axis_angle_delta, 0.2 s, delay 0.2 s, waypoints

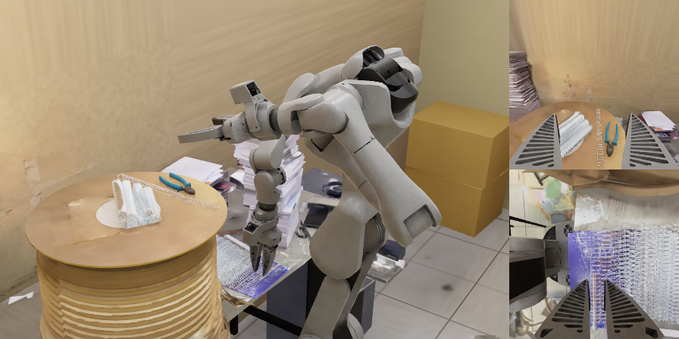R 316 16 39, 9 0 -100, 100 1 9, 26. L 272 337 638, 95 1 -33, 2 -100 2, 119. Camera -740 1489 1255, 53 -73 -43, -81 -59 0

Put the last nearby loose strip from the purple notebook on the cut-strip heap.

right position: -1.0 0.0 -1.4; rotation: -0.50 0.22 -0.83 0.2; gripper: 2.7
